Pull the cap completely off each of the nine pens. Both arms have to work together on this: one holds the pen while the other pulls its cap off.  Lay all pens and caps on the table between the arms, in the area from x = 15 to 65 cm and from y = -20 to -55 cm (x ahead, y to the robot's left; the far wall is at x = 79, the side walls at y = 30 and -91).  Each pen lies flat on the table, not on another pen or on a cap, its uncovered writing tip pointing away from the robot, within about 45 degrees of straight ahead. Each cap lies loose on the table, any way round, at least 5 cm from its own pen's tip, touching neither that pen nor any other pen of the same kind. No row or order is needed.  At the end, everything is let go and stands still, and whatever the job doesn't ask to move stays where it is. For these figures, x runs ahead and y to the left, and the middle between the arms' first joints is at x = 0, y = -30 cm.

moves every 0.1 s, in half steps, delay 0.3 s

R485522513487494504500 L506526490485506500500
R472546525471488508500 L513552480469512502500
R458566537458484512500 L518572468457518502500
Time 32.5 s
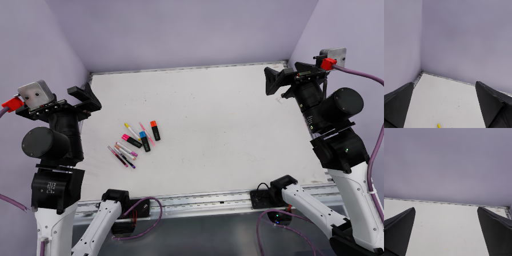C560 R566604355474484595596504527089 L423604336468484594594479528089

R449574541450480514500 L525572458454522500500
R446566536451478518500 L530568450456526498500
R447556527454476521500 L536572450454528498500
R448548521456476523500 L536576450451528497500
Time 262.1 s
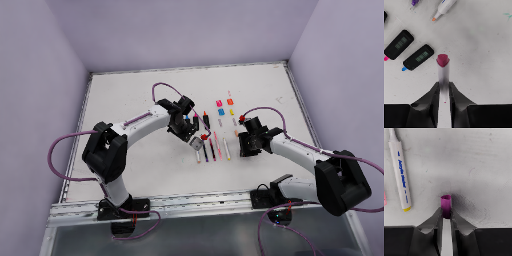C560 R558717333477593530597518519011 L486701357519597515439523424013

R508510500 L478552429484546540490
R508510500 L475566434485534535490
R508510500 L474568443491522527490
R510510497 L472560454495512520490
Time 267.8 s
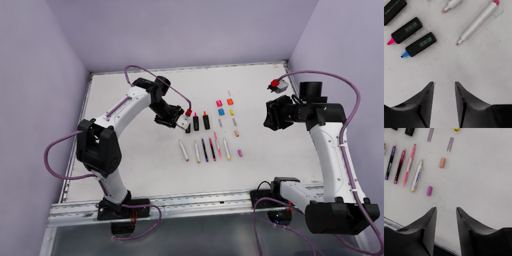C560 R575665346458575552585512552029 L477690360544590496462515409030

R495428489517472510500 L503442524481476468500
R487448485511478509500 L508452512487484475500
R485454483509480510500 L509454510488486479500
R485458483509484510500 L508454512490488480500
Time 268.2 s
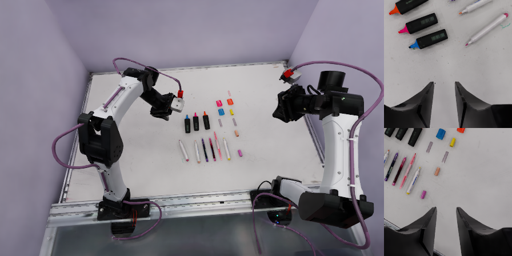C560 R579654350452569555579507560029 L475686367556582495480507402030

R488454487511486509500 L507454517492488479500
R489456489510488507500 L502456516493488481500
R487458489508488508500 L502458514495490483500
R487460489508488508500 L504458513495490483500
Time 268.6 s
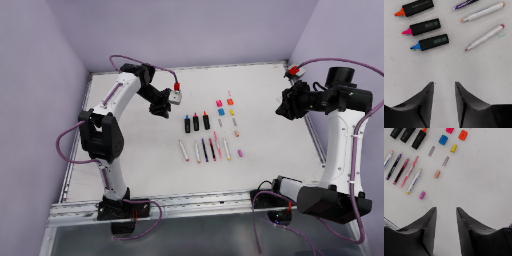C560 R580650350448566555576505565029 L475684368562578492486501401030

R489460489507488509500 L506458513495490483500
R488462487507490509500 L504458513498490484500
R486466485505490509500 L505460511500492485500
R483474484505492509500 L506464507501496487500
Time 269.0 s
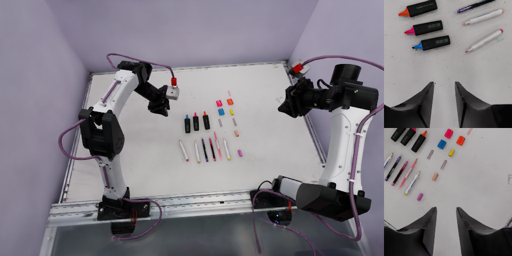C560 R581647351447564556574502567029 L474683369565575491490497401030

R481476483503492510500 L506464507503496489500
R481478485503492510500 L507466509504496491500
R483478484503494510500 L507466509506498490500
R484478486502494508500 L507466509506498490500
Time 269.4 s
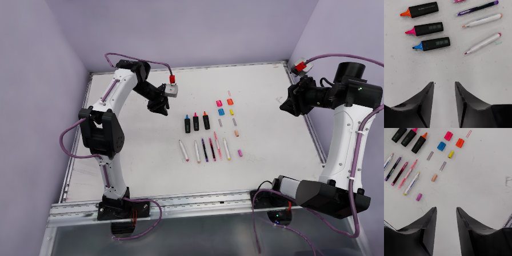C560 R582645351446563556573502568029 L474682369567574491493495400030

R484478486502494508500 L507466509506498490500
R484478486502494508500 L505466509506498490500
R484478486502494508500 L507466510506498490500
R484478486502494508500 L505466511506498490500
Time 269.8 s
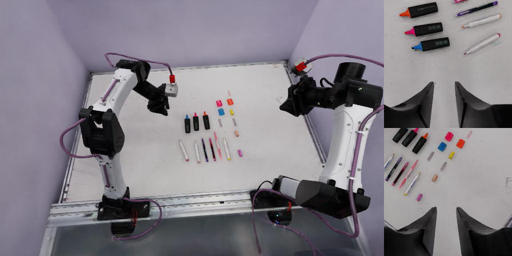C560 R582645351445563556573502569029 L474682369567574491493494400030

R484478486502494508500 L505468511506498490500
R484478486502496508500 L507468509506498490500
R484476486502496508500 L507468509506498490500
R484476486502496508500 L505468509507498490500
R484476486502496508500 L507468509507498490500
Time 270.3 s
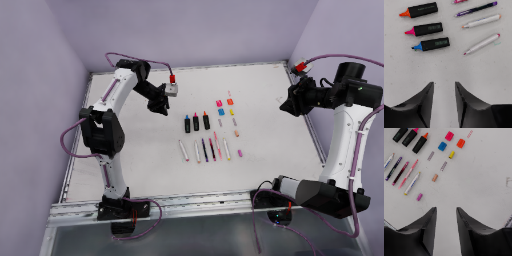C560 R582645351445563556572502569029 L474682369567574490493494400030

R484476486504496507500 L507468509507498490500
R484476486504496507500 L507468509507498490500
R486478487502496508500 L507468509507498490500
R486476485502496508500 L505468509506498490500
R486476485504496507500 L505468509506498492500
R484476486502496508500 L503472510507498494500
R484478486502496508500 L503478503505498495500
R484476486502496508500 L502482501
R486476485502496508500 L502482501
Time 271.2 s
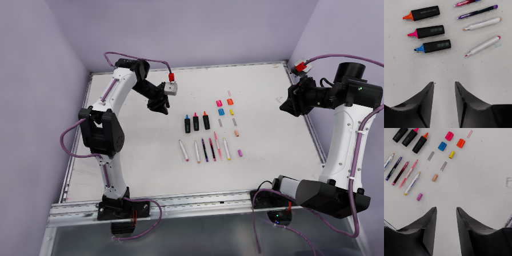C560 R582645351445563556572502569029 L474681370569572491493495400030

R486476485504496507500 L501482502
R484476486504496507500 L501482502
R484478486502496508500 L501482502
R484478486502496508500 L501482502
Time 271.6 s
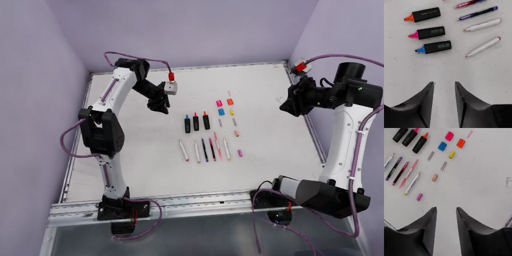C560 R582645351445563556572502569029 L475680370569572492493495400030

R486478485502496508500 L501484502
R484476486504496507500 L501484502
R484476486504496507500 L501484502
R484478486502496508500 L501484502
R486478487502496508500 L501486502
R486478487504496507500 L501486502
R486478485504496507500 L501486502
R484478486502496508500 L501486502
R484478486502496508500 L501486502
R484478486502496508500 L501486502
R484476486504496507500 L501486502
R484478486504496507500 L501488502
R486478485502496508500 L501492502
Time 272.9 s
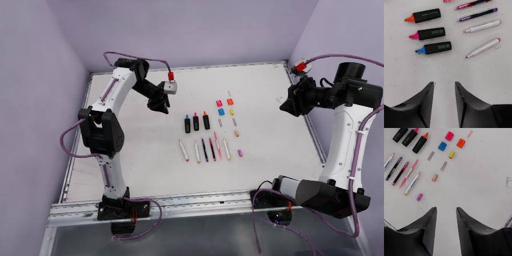C560 R582645351445563556572502569029 L475680370570571492494495400030

R486478487502496508500 L501496502
R486476487504496507500
R484476486502496508500
R484478486502496508500 L499496502
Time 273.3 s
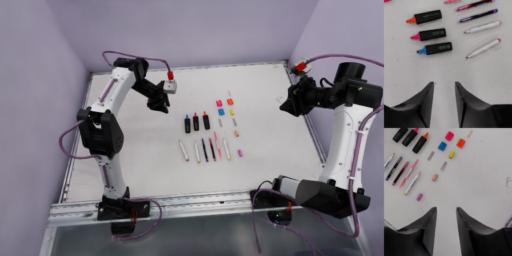C560 R582645351445563556572502569029 L475679370570571493494496400030

R484476486502496508500
R484476486504496507500 L501496502
R486478487504496507500
R486478487502496508500
R486478487504496507500
R484478486502496508500
R484478486502496508500
R484476486502496508500
R484476486502496508500
R486478485504496507500
R486478487504496507500
R486478487502496508500
R484478486502496508500
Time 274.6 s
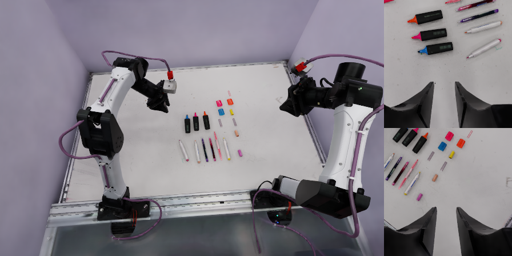C560 R582645351445563556572502569029 L475678371570571493494496400030

R484476486502496508500
R484478486502496508500
R484478486502496508500
R484478486504496507500
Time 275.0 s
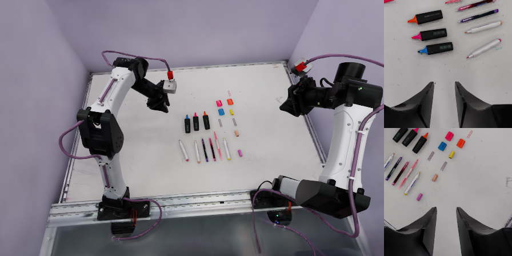C560 R582645351445563556572502569029 L475678371570571493494497400030

R486478485502496508500
R486478487502496508500
R486478487504496507500
R484478486502496508500
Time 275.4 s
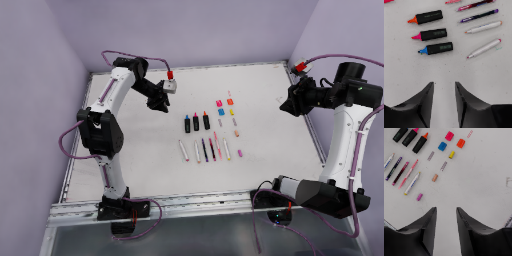C560 R582645351445563556572502569029 L475678371570571493494497400030

done
